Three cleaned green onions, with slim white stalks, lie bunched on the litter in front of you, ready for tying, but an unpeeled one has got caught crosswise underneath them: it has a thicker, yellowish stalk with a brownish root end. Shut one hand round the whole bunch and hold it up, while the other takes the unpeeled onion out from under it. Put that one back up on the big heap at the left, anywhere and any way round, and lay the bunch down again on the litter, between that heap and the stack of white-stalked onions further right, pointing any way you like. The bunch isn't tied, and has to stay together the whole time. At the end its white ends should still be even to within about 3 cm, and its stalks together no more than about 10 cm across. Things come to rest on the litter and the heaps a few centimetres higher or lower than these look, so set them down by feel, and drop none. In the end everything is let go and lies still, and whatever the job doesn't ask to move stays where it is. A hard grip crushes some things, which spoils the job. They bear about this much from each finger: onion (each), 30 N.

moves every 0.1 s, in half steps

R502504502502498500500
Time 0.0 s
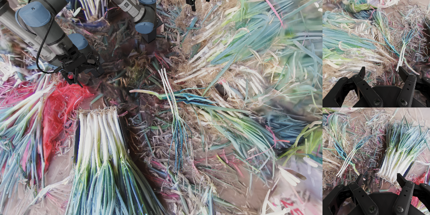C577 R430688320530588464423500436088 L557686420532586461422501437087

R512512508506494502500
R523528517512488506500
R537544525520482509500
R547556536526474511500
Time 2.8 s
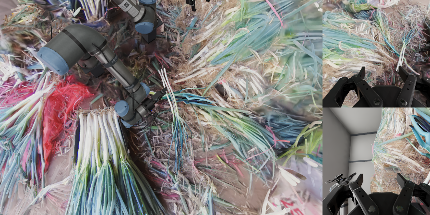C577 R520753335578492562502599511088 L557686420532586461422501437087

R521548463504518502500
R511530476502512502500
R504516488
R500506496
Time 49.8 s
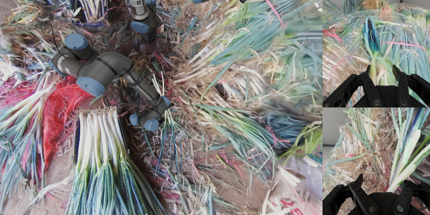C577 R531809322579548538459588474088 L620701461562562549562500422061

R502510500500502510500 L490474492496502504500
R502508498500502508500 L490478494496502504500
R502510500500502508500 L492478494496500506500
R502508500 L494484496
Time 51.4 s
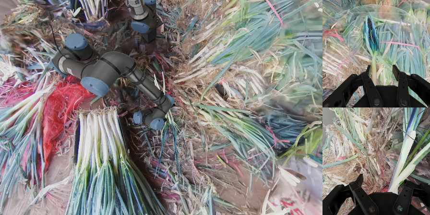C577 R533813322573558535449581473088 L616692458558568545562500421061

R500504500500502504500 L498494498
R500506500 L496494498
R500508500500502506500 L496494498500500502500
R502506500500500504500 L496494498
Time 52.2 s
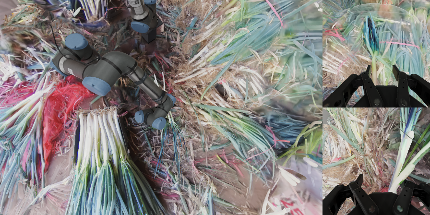C577 R533815322570563533444578473088 L616690458557569545562500421061

R502506500500500504500 L496494498
L496494498
L498496498
hold
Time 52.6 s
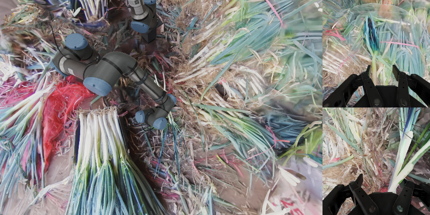C577 R533815322570564533443577473088 L615690457557569545562500421061

hold
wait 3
L496506492500504504500
L485524471500514508500
L464548437501530516500
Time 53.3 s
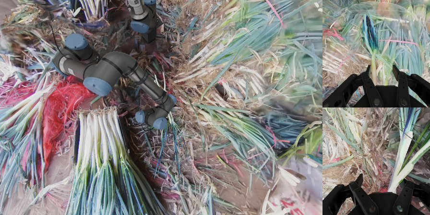C577 R533815322569564533442577473088 L614692454557571542558502418061

L439576406505546524500
L414596379507562530500
L389616364509574534500
L363626355507584536500
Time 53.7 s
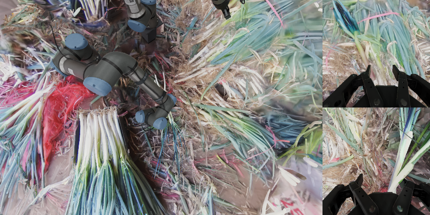C577 R533815322569564533443577473088 L597710433555580523521513403061

L337634356509590538500
L315636363509596536500
L296636379509600534500
L285630398507600532500
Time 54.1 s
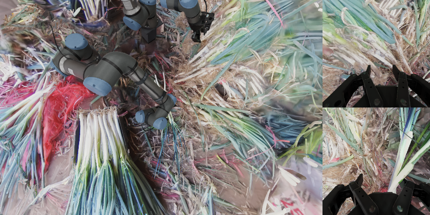C577 R533815322569564533443577473088 L564734409541591497459516410061

L283622420505596530500
L286610440503592526500
L299598461499584522500
L323582478499574520500
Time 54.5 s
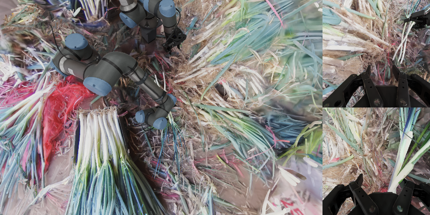C577 R533815322569564533443577473088 L526753398519596481416507447061

L352568491497560516500
L388550500500546512500
L430530504498528508500
L470514501500514504500
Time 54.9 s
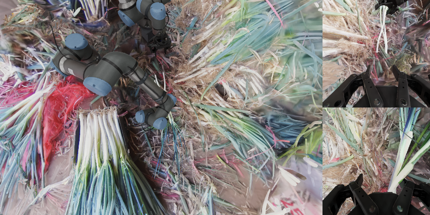C577 R533815322569564533443577473088 L508761398507597477404500471061

L492504502
hold
hold
hold
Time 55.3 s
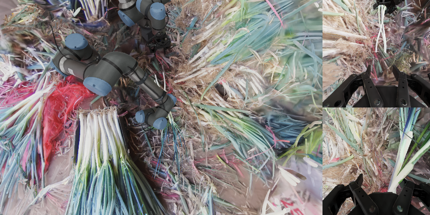C577 R533815322569564533443577473088 L507761398506597477404500472061

hold
R500506500494502512500 L508496506500504500500
R502514498489502522500 L514488510500506498500
R502518500485502529500 L519482515
R504516498487500528500 L517480515
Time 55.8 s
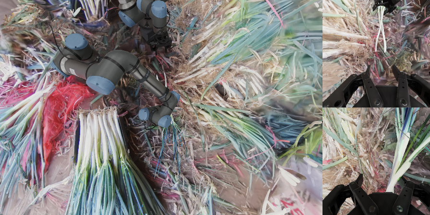C577 R533818322561574528433567469088 L509760400506597477403500475061

R498518502487500528500 L519482517
R498516500487500528500 L517482517
R496514500485500529500 L519482515498500500500
R496516498485500531500 L519480515
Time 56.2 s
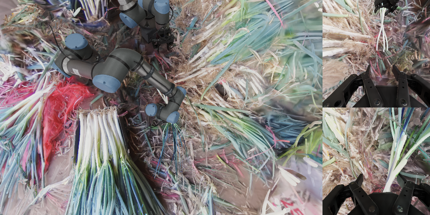C577 R533820322546586521422551463088 L513756403507597476403500475061

R494516498485500529500 L519480515
R494516498487500530500 L519480517
R490508496489500524500 L519482517
R486504494491500520500 L519480517498500500500
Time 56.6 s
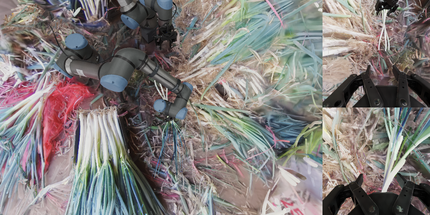C577 R531822321531594514415534460088 L516753406506597476403500475061

R480500493493500516500 L519480515
R482498493493500516500 L519480515
R484488493496500512500 L518484513
R488478496496500508500 L514484512
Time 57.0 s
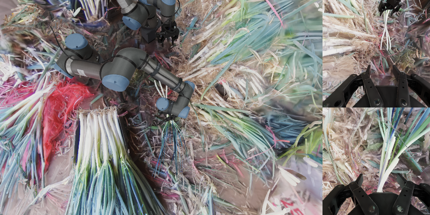C577 R528821320522597510412525459088 L519750409506597475403500475061

R492472496 L512486510
R496464496496500504500 L512486510498500500500
R494464498498500506500 L514488510
R494466496498500506500 L514488510
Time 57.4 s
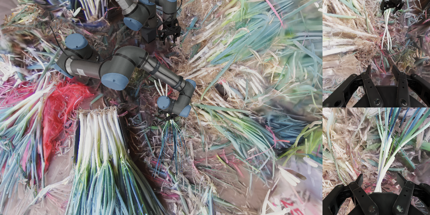C577 R527816319519598509412521458088 L521748411506597475403500475061

R496466498 L510490506
R498464498 L504494504
R500462498
R498462498 L502498502
